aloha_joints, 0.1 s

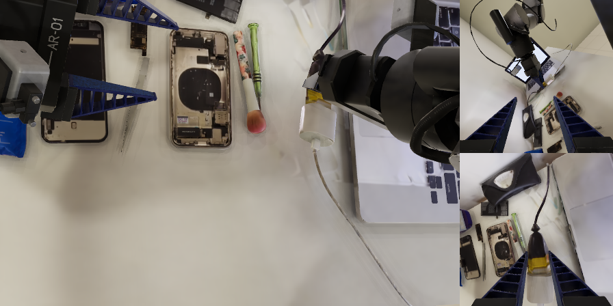R joints -29 -34 43 -117 -23 82 -12, 360 -90 69, 44 15 -89, -26 -92 -28, 37. L joints -28 40 -12 -61 124 93 -119, 336 124 192, -13 -98 -13, -68 18 -71, 68. Camera 129 213 708, 23 -27 -94, -7 -96 26
[-0.482, 0.695, -0.218, -1.061, 2.158, 1.627, -2.081, 0.65, -0.499, -0.600, 0.748, -2.042, -0.397, 1.423, -0.211, 0.35]

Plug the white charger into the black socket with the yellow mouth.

[-0.483, 0.698, -0.224, -1.061, 2.163, 1.624, -2.078, 0.67, -0.566, -0.548, 0.863, -1.996, -0.282, 1.511, -0.235, 0.00]
